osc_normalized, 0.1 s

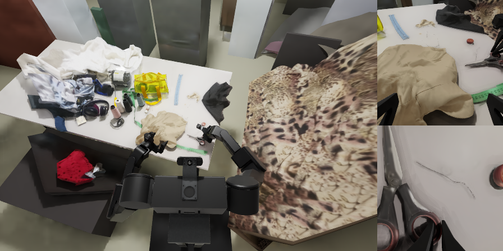R 495 -92 17, 33 29 -90, 86 -48 17, 8. L 409 196 133, 77 -53 -35, -56 -83 0, 98. Camera -186 -15 1215, 54 3 -84, 3 -100 -2

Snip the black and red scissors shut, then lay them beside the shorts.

[0.000, -0.001, -0.003, 0.000, 0.000, 0.000, 1.00, 0.000, 0.000, 0.000, 0.000, 0.000, 0.000, -1.00]
